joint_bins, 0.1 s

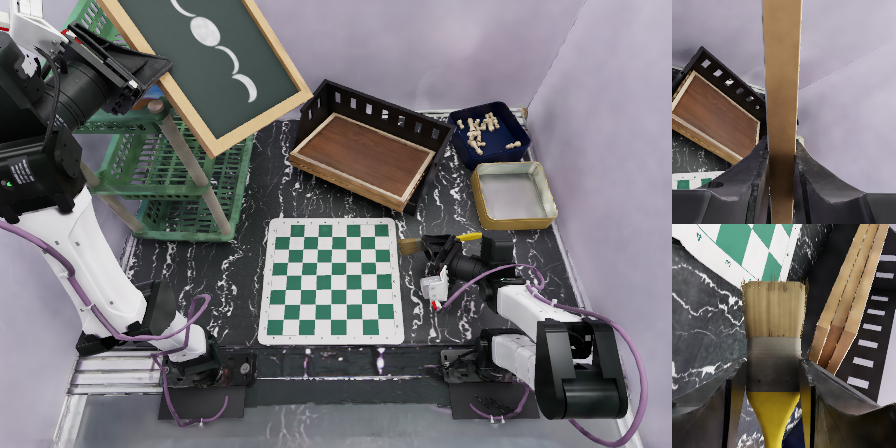R joints 0 63 11 10 -52 -112, 259 -191 74, 46 79 -41, 38 24 89, 37. L joints 14 91 151 -67 36 -43, 296 265 576, 93 -36 -7, -20 -65 73, 14. Camera -183 15 948, 50 1 -86, -1 -100 -2

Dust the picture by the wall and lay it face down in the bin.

128 128 128 128 128 128 0 122 125 123 126 124 131 0
